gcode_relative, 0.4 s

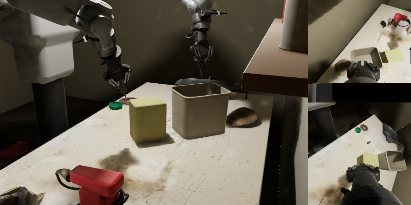R 396 -76 184, 1 46 -89, 72 61 33, 0. L 614 172 226, 22 -34 -91, -84 -55 0, 16. Camera 872 -959 505, -36 87 -33, 92 38 0

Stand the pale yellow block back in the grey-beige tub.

T1 G91 G1 X0.0 Y3.6 Z-3.1 A-2.1 B-1.8 C-0.2 S0.0
T2 G91 G1 X-41.9 Y-36.4 Z-2.7 A-0.9 B-1.3 C-7.5 S7.4
